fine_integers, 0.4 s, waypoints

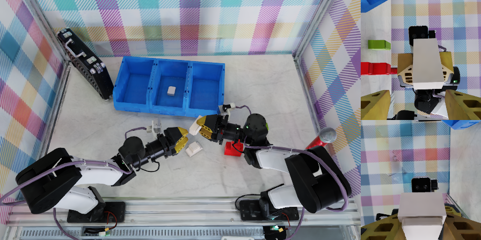R 247 -65 196, 26 97 0, -3 1 -100, 31. L 210 -13 187, 45 -89 -1, -1 -2 100, 53. Camera -165 -12 950, 50 1 -87, -1 -100 -2
24650,-6457,19623,-15585,2283,-1870,3099,20990,-1302,18679,15545,3565,3727,5292

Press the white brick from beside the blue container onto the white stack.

24552,-6774,17419,-17844,4370,-703,0,20342,227,16501,16833,1184,5533,5330
